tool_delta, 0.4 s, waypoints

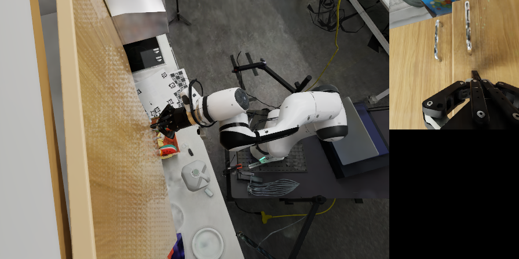R -147 790 292, -84 54 -5, 4 -3 -100, 0. Camera 1474, 0 94 33, 100 0 0

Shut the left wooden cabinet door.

R483507522500497496500
